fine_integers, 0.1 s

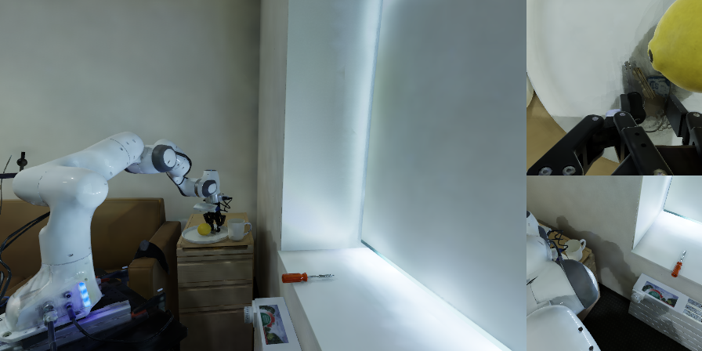R 752 235 -12, 10 2 -99, -23 97 0, 39. Camera -217 -832 496, 79 60 -14, 60 -80 0
75162,23505,-1228,-3466,30222,162,3950

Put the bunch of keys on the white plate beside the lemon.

75968,23785,-1237,-3435,30025,412,11
